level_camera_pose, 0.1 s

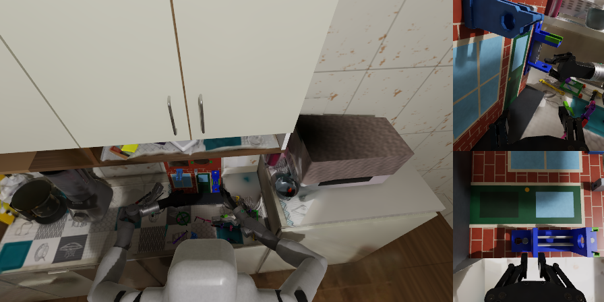R -8 1104 638, -57 -3 82, 1 -100 -3, 16. L -196 1094 589, 87 17 46, 49 -27 -83, 72. Camera 1231, 2 77 63, 100 -2 0
R498776409443497582501400497016 L451774397587517546549473417072

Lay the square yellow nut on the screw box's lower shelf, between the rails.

R498776409442497582501400497021
